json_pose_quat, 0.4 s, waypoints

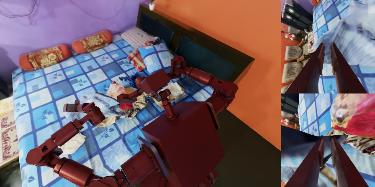R 518 73 218, 50 48 -72, -17 -76 -63, 9. L 525 383 393, 67 31 -68, -23 -78 -58, 10. Camera -87 306 1127, 50 -38 -78, -59 -81 1
{"right": {"position": [0.518, 0.073, 0.218], "rotation": [0.305, -0.912, 0.164, -0.220], "gripper": 0.009}, "left": {"position": [0.525, 0.383, 0.393], "rotation": [0.251, -0.890, 0.216, -0.313], "gripper": 0.010}}

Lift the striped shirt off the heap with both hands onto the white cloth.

{"right": {"position": [0.480, 0.183, 0.152], "rotation": [0.400, -0.865, 0.179, -0.246], "gripper": 0.000}, "left": {"position": [0.491, 0.483, 0.346], "rotation": [0.289, -0.870, 0.235, -0.324], "gripper": 0.000}}
